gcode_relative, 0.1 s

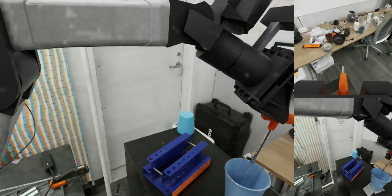R 553 -179 282, 73 -46 -51, -53 -85 1, 16. Camera 209 -319 455, 42 81 -41, 88 -47 -3

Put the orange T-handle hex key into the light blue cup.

G91 G1 X1.2 Y-1.4 Z-11.6 A0.4 B1.0 C-0.3 S0.0
